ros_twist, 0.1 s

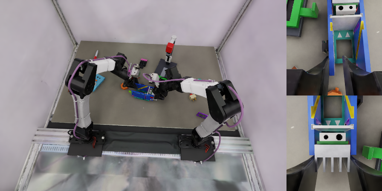R 280 -76 52, 16 68 -72, 97 -23 0, 49. L 328 45 62, -20 -84 -51, -97 23 0, 24. Camera -192 -1 869, 49 1 -87, 4 -100 2

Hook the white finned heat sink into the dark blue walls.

right_twist: {linear: {x: 0.000, y: 0.000, z: 0.000}, angular: {x: 0.00, y: 0.00, z: 0.00}}
right_gripper: {position: 0.035}
left_twist: {linear: {x: 0.000, y: 0.000, z: 0.000}, angular: {x: 0.00, y: 0.00, z: 0.00}}
left_gripper: {position: 0.024}
